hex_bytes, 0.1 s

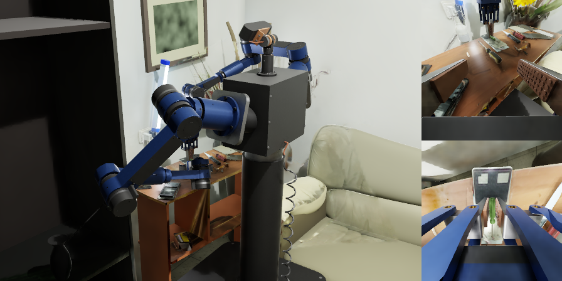R -100 818 2011, 0 100 -1, 80 0 61, 11. L -65 767 1747, -8 47 88, 100 0 10, 74. Camera 844, 0 34 94, 100 0 0

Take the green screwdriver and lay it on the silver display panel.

800800800800800800AD4800800800800800800004
